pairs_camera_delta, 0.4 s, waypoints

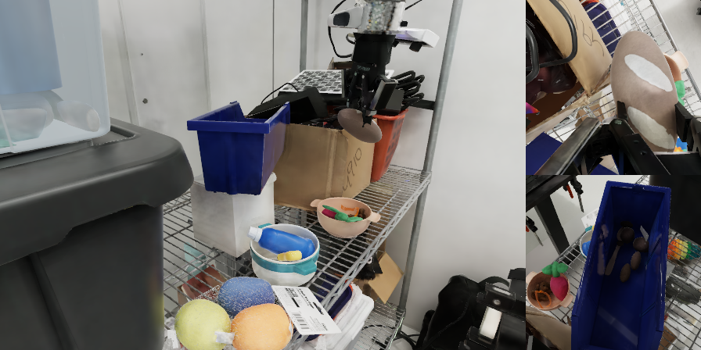R 203 -119 662, -4 89 45, 35 43 -83, 46. Camera 380, -1 -93 -36

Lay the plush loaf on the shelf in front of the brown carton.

position x=+90 y=+117 z=+106 rotation rx=-0.5 ry=+1.5 rz=+4.1 grip=-40
